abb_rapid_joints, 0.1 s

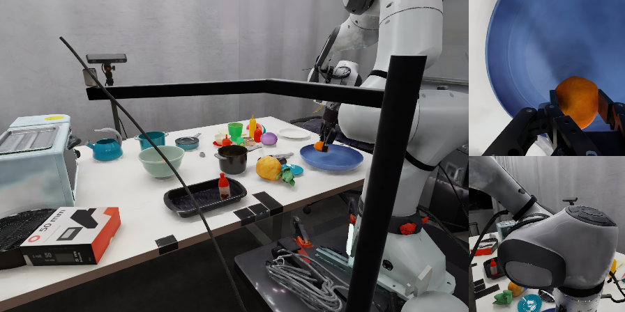R joints -38 26 4 -117 14 138 -106, 497 -300 55, 6 18 -98, -88 47 3, 47. Camera -338 570 485, 82 -44 -38, -48 -88 0
MoveAbsJ [-38.2,25.7,4.1,-116.8,14.3,138.3,-106.5], vmax, fine, tool0;
g_MoveTo 47.1;

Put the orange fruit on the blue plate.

MoveAbsJ [-39.1,28.6,5.1,-116.9,16.6,142.9,-108.3], vmax, fine, tool0;
g_MoveTo 7.1;
